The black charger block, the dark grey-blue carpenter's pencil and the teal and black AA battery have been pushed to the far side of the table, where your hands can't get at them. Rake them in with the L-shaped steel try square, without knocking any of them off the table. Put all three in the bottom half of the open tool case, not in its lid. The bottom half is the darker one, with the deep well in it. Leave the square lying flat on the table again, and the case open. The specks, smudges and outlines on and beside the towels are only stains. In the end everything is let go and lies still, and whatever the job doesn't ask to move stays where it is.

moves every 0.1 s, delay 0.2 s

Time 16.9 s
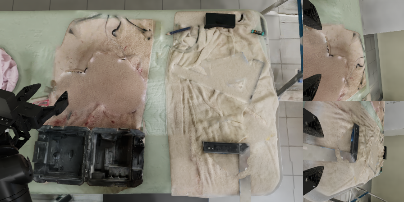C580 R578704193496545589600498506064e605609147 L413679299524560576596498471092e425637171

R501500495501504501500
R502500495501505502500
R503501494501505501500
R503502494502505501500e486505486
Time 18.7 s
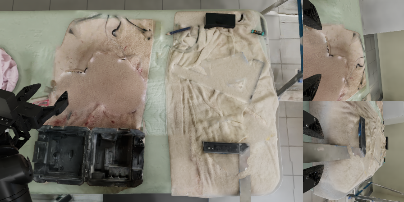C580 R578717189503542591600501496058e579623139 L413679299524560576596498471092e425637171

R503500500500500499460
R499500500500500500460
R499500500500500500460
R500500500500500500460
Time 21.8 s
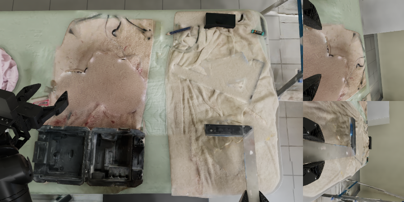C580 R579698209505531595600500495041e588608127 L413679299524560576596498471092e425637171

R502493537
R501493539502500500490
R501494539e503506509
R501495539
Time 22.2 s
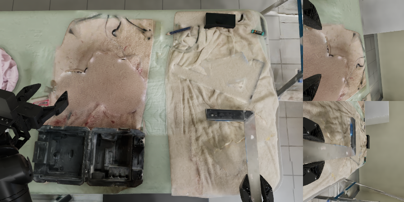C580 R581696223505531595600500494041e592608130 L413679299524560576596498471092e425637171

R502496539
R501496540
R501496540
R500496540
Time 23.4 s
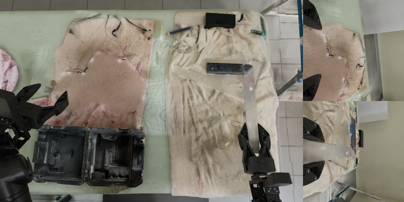C580 R583696267506530595600500493041e594618147 L413679299524560576596498471092e425637171

R501497539
R500497539e489514520
R501497539e488514520
R503496539
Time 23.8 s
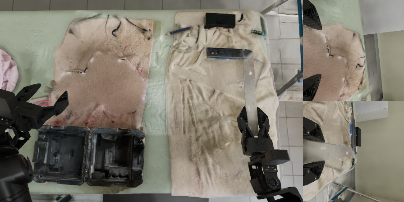C580 R583696282506530595600500493041e592623155 L413679299524560576596498471092e425637171

R504496540
R502496540
R501497539
R500497539501501500490
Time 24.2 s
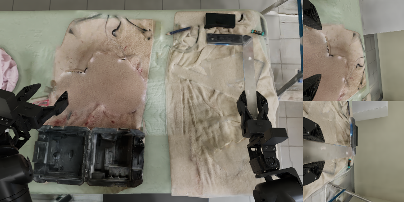C580 R585696296507530595600500493041e588627165 L413679299524560576596498471092e425637171

R501497539
R500496539
R501496539
R500496537e483504531
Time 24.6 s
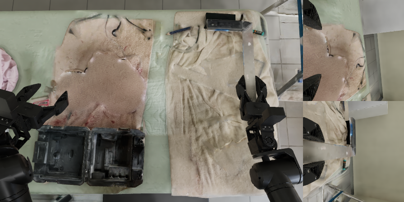C580 R585696311508530595600500492041e584630176 L413679299524560576596498471092e425637171

R500496525e487503520
R503496521
R503499520
R501496521
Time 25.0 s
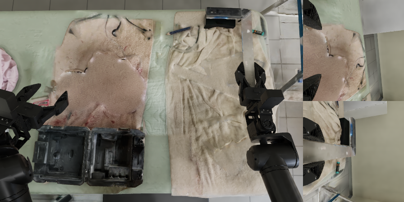C580 R586696321508530595600500492041e580631186 L413679299524560576596498471092e425637171

R500496518
R500497512
R499497510
R499498509
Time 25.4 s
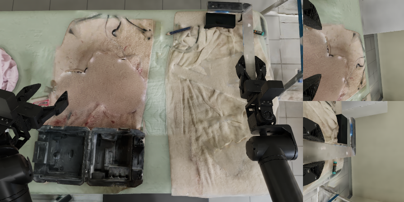C580 R586696327508530595600500492041e578631193 L413679299524560576596498471092e425637171

R499497509
R500497509
R500497509
R500497510
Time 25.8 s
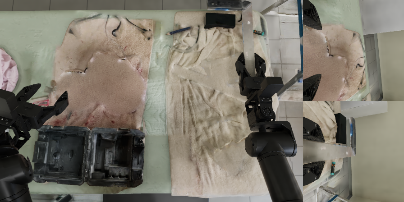C580 R587696330508530595600500492041e577630196 L413679299524560576596498471092e425637171

R499497508
R499497505
R499497503
R499498502
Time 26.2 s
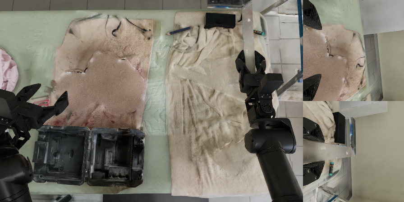C580 R587696332508529595600500492041e576630198 L413679299524560576596498471092e425637171

R499498502
R499497502
R499498502
hold
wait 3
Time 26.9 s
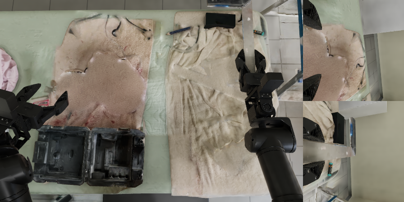C580 R586695333508529595600500492041e575630199 L413679299524560576596498471092e425637171

R500508499498501500490
R500516499496501500490
R500521498495501500490
R501521498495500501490 Le482496495
R500512492 Le479495493
R500503487 L498501498
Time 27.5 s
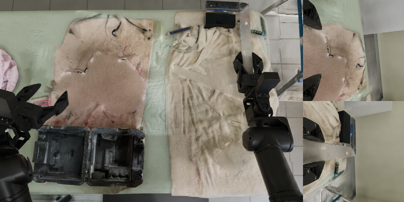C580 R586703332508535593600500492041e574630200 L414679300524559577596497472092e424637171

R500502479
R501504474
R500503468499499500490 L511500497499503501500e480494493
R498503464499498500490 L520501493499507502500e476492490
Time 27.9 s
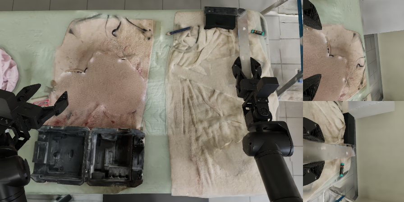C580 R585703325508535593600500492041e576631193 L413679299524560576596498471092e419635169

R497504462500498500490 L529503489498510503500
R497505462499498500490 L534503487497511503500
R497504462499498500490 L536502487497512503500
R498503462499497500490 L535502487498511503500
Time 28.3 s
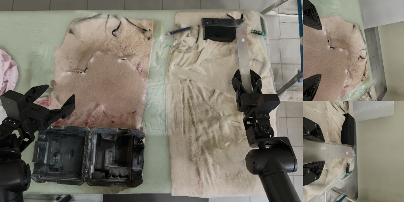C580 R583703312505535594600500495041e581631180 L424679295531562572592500460092e414634167

R497503462 L535503487498511502500
R497502462499498500490 L536504487497512502500e484494501
R496502462500497500490 L535503487497512503500e484494504
R497504462499497500490 L535502487498512503500
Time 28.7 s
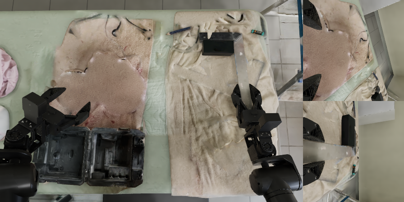C580 R581703298501535594600500499041e585629168 L438680290540566564584502446092e411632167

R496504462499497500490e502493470 L536502487498512503495
R496503462499497500490e500493471 L535503487497511503495
R497503462499498500490 L536502487497511503495
R497502463499498500490 L536502487498512503500
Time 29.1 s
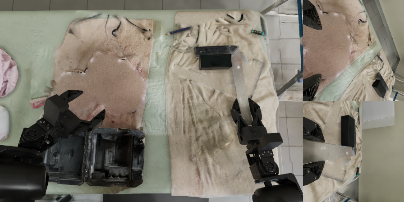C580 R579703283497535594600500503041e587626157 L452681285546570555574503433090e407631169

R496502463499497500490 L536502487498512503500
R496502462499497499490 L535503486497512503500
R496503462499497499490 L536502486497512502500
R496503462499497500490 L534503486497511503500
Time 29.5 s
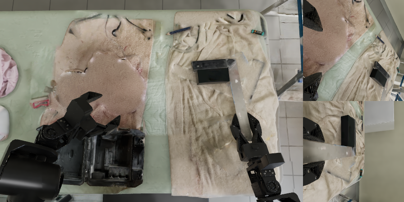C580 R577703269494535593600500507041e588622147 L466681280552573544562504421087e405631175

R496503462499497500490e496490477 L534503486498511503500
R496503462499497500490e494491477 L535503486498512503500
R497503462499498500490 L534504485497512503500
R498503463499498500490 L533505486497512503500
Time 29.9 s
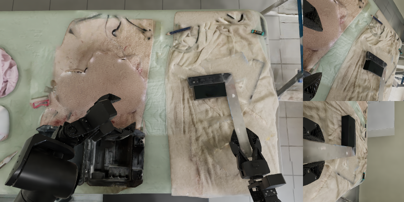C580 R574703255489535593599500512041e588618139 L481681275555576534548504412087e406630183

R497504464499498500490 L533506487497511503495
R497504465498498500490 L534506487497511503495
R497504471 L534506487497510503495
R497504477499499499490 L533507488498509503500
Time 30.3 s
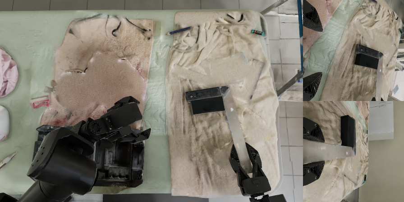C580 R572703242487534593599500514041e587615133 L495682270557579522533502406084e409630193

R497502482 L534508489498509503500
R497503482 L534509491497508502500
R500503495 L534510494498506502500
R504502509 L532512496498505502500
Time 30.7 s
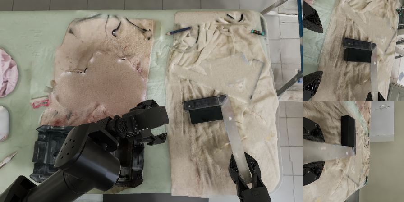C580 R571703235486534593599499515041e586614131 L509683266556582513521501402081e417630202

R508499522501502501490 L532514498499504501500
R509496528503503501490 L529514501
R507499518501503500490e492508504 L518511499
R506500514501504500490e489508502 L514510500
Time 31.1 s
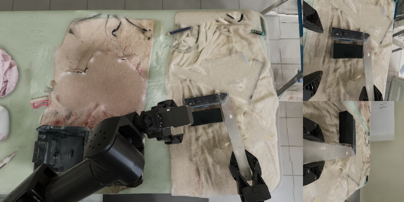C580 R573703242487534593599500513041e585615132 L523687266556582510515501401081e427631207

R506500514502505500490 L513511502
R507500515503504500490 L514510501
R506501512502503500490 L510509501
R504501507 L505508500e503496508
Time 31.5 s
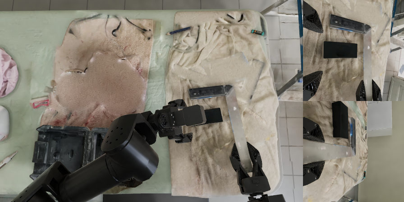C580 R575703248492531595600500508041e583618134 L530689266556582509515501401081e433631209

R504500506500502500490 L504507499e501496508
R504501505500503500490 L502508500
R503499506 L503508499
R503500505501502500490 L503507498
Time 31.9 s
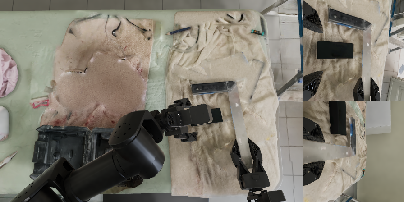C580 R576703250494531595600500506041e581620136 L533690267556582510515501401081e435630211

R504500505 L503506499
R504500505501502500490 L503507499e502496507
R503500503 L502506499e500496508
R502501501 L497506500
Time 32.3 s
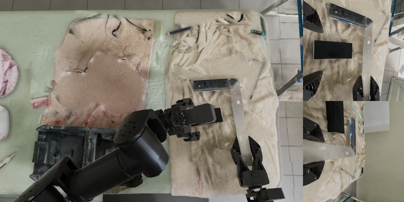C580 R577703252496529595600500504041e580621137 L536691267557582509515501401081e437630212

R502501500 L495506499
L496506498
L496505498
L496505498
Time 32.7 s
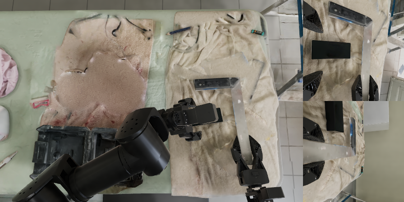C580 R577703253496529596600500504041e580622138 L536691268556582509515501401081e437629213

L497504499
L498503499
L499502499
hold
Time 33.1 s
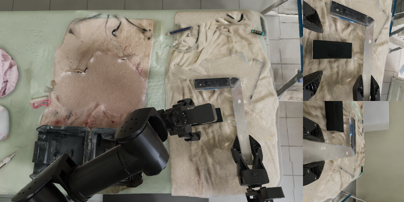C580 R577703253497529596600500503041e580622138 L536692267556582509516501401081e437629213

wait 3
L504507502499501501500
L508514504
L512517505500501500495
L513519506500501500495
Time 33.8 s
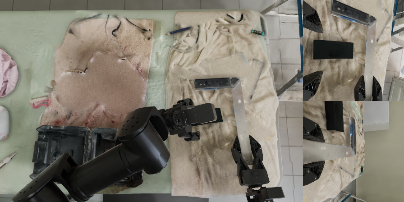C580 R577703253497529596600500503041e580622138 L537696268555583508515500401081e439628214

L511517504
L510514503e508495508
L510513502e506494509
L509512504
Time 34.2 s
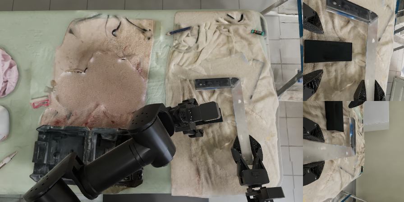C580 R577703253497529596600500503041e580622138 L542703269556583507514499401077e444628215

L510511502
L509511501
L505506502500500500460
L502501501501500500460e500497504
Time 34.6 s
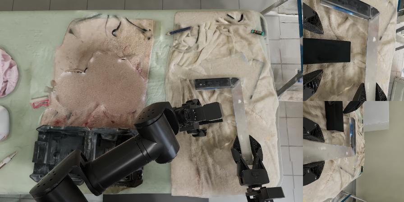C580 R577703253497529596600500503041e580622138 L545708270555583507514500401077e447626217

L502498502501500499460e498498504
L500498501501501500460
L500498502500501500460
L500498502500500500460
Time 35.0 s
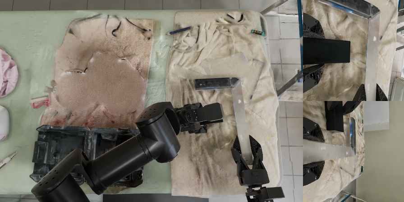C580 R577703253497529596600500503041e580622138 L545709270555583508514500401053e448626217

L500489502
L500480500
L501470500
L500465501
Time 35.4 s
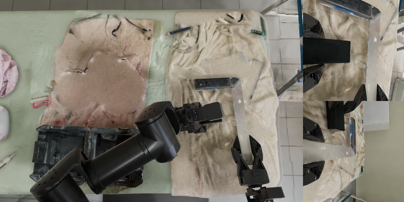C580 R577703253497529596600500503041e580622138 L544706270554584508515500401053e446625218

L500469502e489493511
L501475502e491492512
L499487502
L501495501
